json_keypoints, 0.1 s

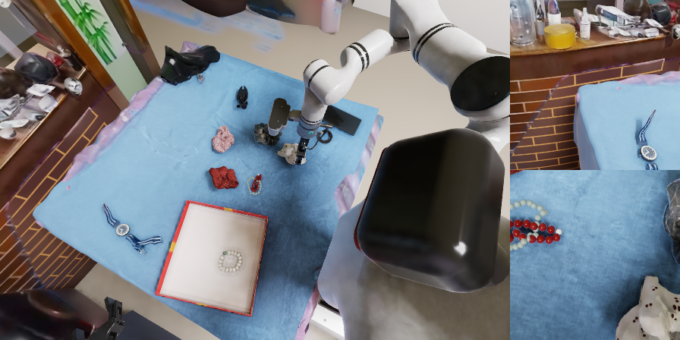R 228 -270 64, -3 -1 -100, 25 -97 1, 63. L 427 332 231, 79 -20 -57, -24 -97 1, 64. Camera 198 121 756, 18 -36 -92, -89 -46 0
{"right": {"points": [231.5, -268.2, 184.2, 217.8, -229.6, 64.1, 238.2, -309.8, 64.5]}, "left": {"points": [331.6, 356.5, 299.9, 416.6, 291.2, 231.5, 437.0, 372.9, 230.7]}}

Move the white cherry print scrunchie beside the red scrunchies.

{"right": {"points": [234.8, -266.8, 172.9, 219.9, -227.4, 52.9, 239.7, -309.2, 53.1]}}
